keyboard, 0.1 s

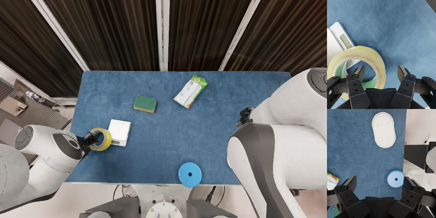R 242 540 121, 2 100 -2, -3 -2 -100, 85. L -331 795 141, 17 98 9, -67 18 -72, 60. Camera 846, 0 92 38, 100 0 0

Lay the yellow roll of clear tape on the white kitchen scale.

L> x40
